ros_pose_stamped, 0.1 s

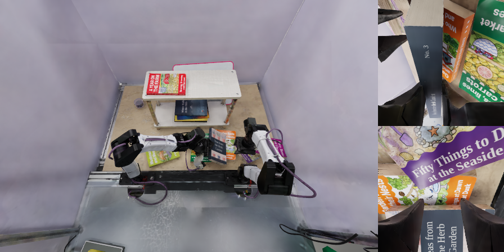R 159 -283 74, 0 -4 -100, -100 9 0, 49. L 167 -126 113, -1 -74 -68, 6 67 -74, 21. Camera -176 -3 952, 49 1 -87, 0 -100 -1
right_pose: {position: {x: 0.1588, y: -0.2832, z: 0.0741}, orientation: {x: 0.675, y: -0.738, z: 0.013, w: 0.013}}
right_gripper: {position: 0.0488}
left_pose: {position: {x: 0.1670, y: -0.1261, z: 0.1126}, orientation: {x: 0.032, y: 0.915, z: -0.403, w: 0.008}}
left_gripper: {position: 0.0210}

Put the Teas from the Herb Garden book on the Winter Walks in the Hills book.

right_pose: {position: {x: 0.1588, y: -0.2832, z: 0.0741}, orientation: {x: 0.675, y: -0.738, z: 0.012, w: 0.014}}
right_gripper: {position: 0.0491}
left_pose: {position: {x: 0.1679, y: -0.1248, z: 0.1397}, orientation: {x: 0.027, y: 0.916, z: -0.401, w: 0.010}}
left_gripper: {position: 0.0000}
